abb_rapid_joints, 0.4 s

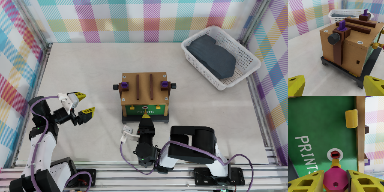R joints 80 117 35 78 80 -78, 221 -4 121, 100 0 -1, 1 -12 99, 25. L joints 18 54 23 0 68 31, 260 227 193, 59 -78 -20, -80 -60 -1, 69. Camera -159 -6 967, 50 1 -87, -1 -100 -1
T_ROB_R: MoveAbsJ [80.0,117.2,34.6,78.5,79.6,-78.0], vmax, fine, tool0;
T_ROB_R: g_MoveTo 25.2;
T_ROB_L: MoveAbsJ [18.4,54.2,22.8,-0.2,68.4,31.0], vmax, fine, tool0;
T_ROB_L: g_MoveTo 68.8;

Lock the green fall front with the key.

T_ROB_R: MoveAbsJ [79.7,118.5,34.6,82.4,79.2,-81.8], vmax, fine, tool0;
T_ROB_R: g_MoveTo 0.0;
T_ROB_L: MoveAbsJ [18.4,54.2,22.8,-0.2,68.4,30.9], vmax, fine, tool0;
T_ROB_L: g_MoveTo 69.0;
